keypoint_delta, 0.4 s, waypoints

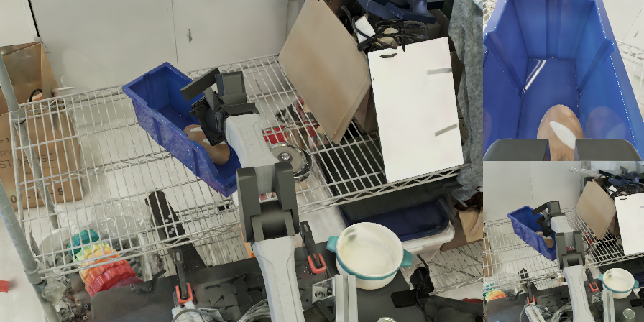R -75 1046 1026, -48 62 62, 74 -10 67, 1. Camera 1116, 0 74 67, 100 0 0

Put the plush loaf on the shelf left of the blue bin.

R530502473489506480495510487
